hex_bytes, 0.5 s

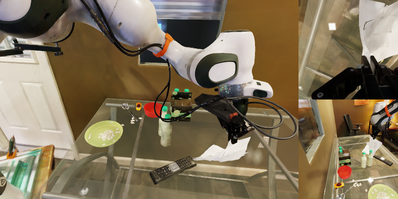R 292 374 386, 20 97 -11, -32 17 93, 9. Camera 546, 1 50 87, 100 -1 0

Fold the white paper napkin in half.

7FD7FB7FF800800800FFF
